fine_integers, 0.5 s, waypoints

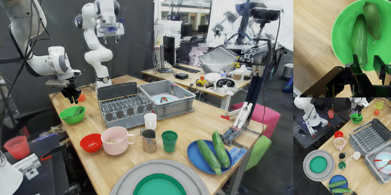R 320 446 134, 2 4 -100, -67 74 2, 31. Camera 241 -523 534, 50 75 -43, 82 -58 -5
32006,44600,13416,-11124,29065,442,3061

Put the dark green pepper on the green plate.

31524,44390,12818,-11202,29394,55,3015
